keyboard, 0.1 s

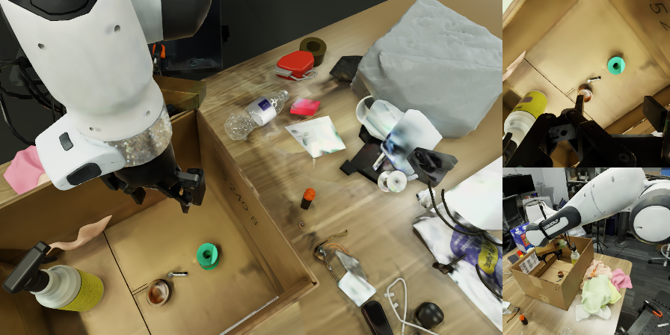R -135 467 179, -3 100 -8, 98 1 -18, 66. Camera 739, 0 89 46, 100 0 0

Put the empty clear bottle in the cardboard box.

> d11 r10 w23 e3 x1
